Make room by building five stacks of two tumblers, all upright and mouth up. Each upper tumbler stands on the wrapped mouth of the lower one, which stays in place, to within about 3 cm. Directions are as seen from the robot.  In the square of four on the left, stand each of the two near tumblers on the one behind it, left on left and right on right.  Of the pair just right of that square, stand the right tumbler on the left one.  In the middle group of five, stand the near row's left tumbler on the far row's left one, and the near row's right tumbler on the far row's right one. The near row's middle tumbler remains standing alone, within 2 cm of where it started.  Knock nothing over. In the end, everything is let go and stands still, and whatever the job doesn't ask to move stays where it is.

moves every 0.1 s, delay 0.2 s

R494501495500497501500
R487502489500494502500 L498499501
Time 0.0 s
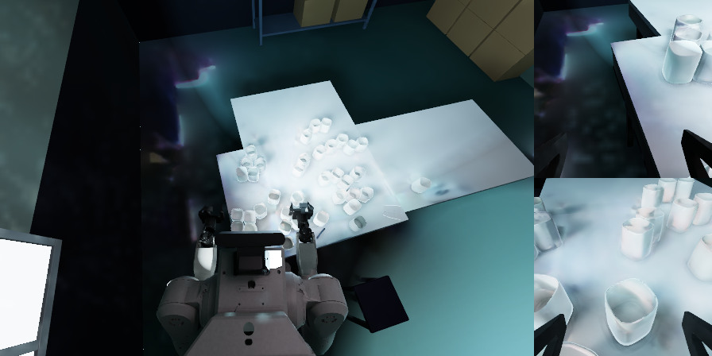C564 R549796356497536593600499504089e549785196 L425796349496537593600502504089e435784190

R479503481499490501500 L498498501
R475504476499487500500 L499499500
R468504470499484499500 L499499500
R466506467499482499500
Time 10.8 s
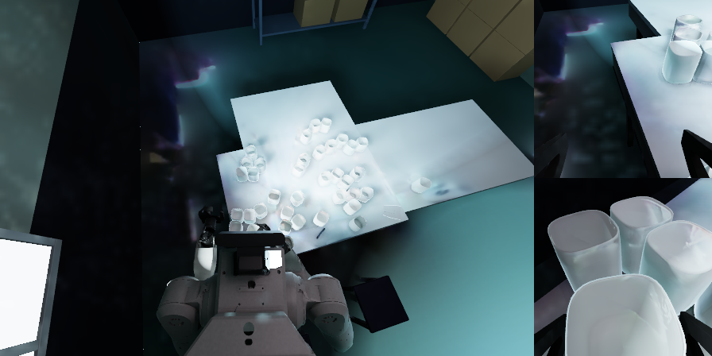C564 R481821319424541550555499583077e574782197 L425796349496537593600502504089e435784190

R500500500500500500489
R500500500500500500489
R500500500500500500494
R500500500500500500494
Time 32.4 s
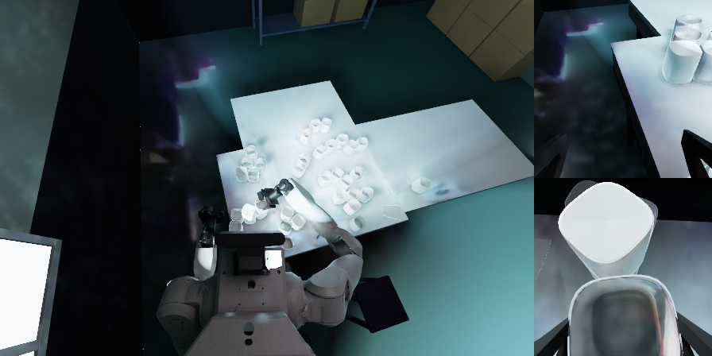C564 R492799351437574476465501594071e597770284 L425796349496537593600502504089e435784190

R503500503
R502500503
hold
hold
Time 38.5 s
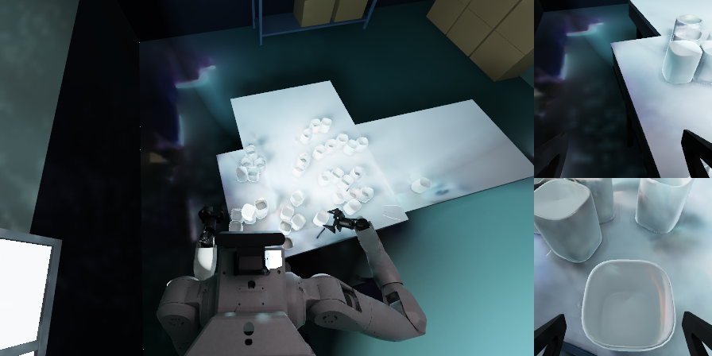C564 R590818338426558534541500591089e633745219 L425796349496537593600502504089e435784190

R495505504
R498504503
R497504503
R496505503
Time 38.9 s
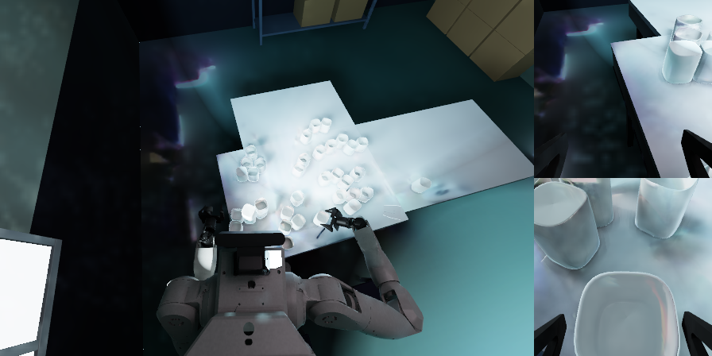C564 R588819339426558534541500591089e632747220 L425796349496537593600502504089e435784190

R495505503
R497504502
R500502501
R501502500
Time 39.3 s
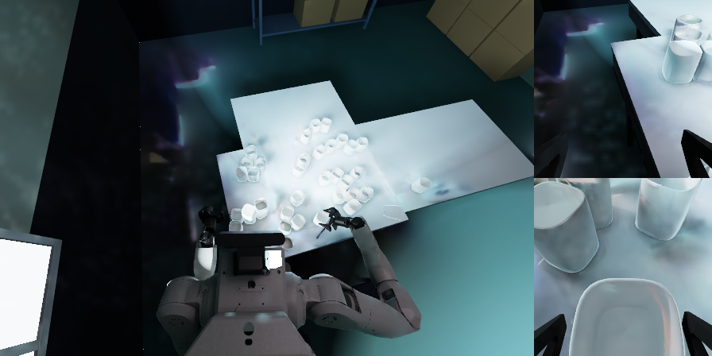C564 R586820340426558534541500591089e632748221 L425796349496537593600502504089e435784190

R501502500
R501502500
R501502500
hold
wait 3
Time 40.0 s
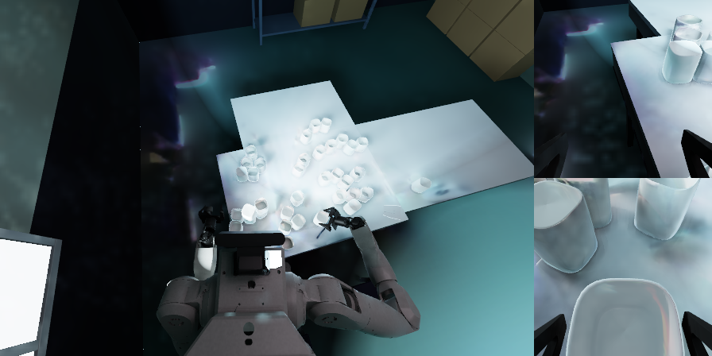C564 R586821340426558534541500591088e631749221 L425796349496537593600502504089e435784190

R500500500500500500493
R500500500500500500493
R500500500500500500486
R500500500500500500486
R500500500500500500486
R500500500500500500486
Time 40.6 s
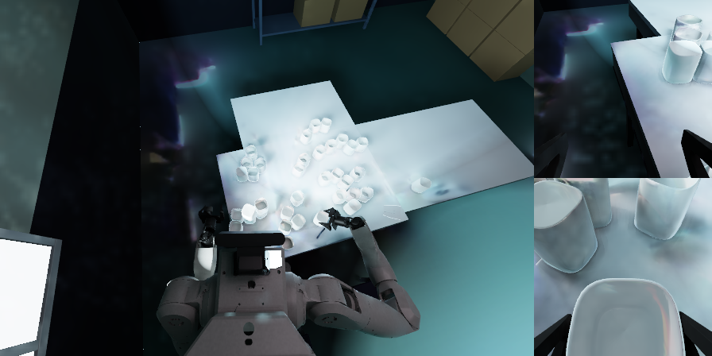C564 R586821340426558534542500591071e631749221 L425796349496537593600502504089e435784190

R500500500500500500493
R500500500500500500493
R501486500499500500493
R503473499
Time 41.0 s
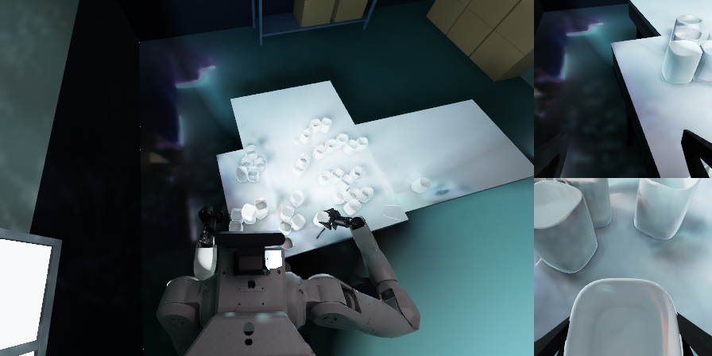C564 R587820340426558534542500591071e632747220 L425796349496537593600502504089e435784190

R501454500
R499444499
R496450496
R495461495
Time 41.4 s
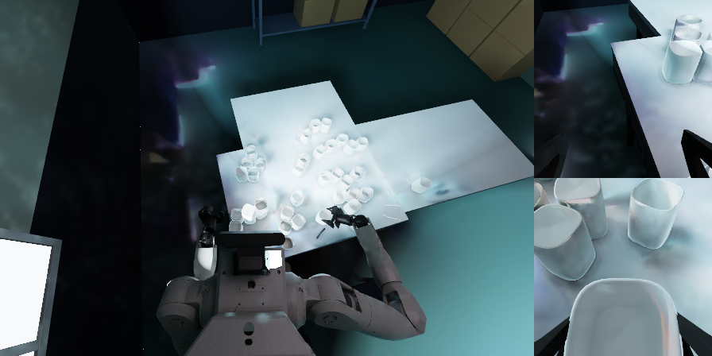C564 R588805342427559535543499590071e635743219 L425796349496537593600502504089e435784190

R496482495
R495496495e499501497
R497500497e498503498
R498499499
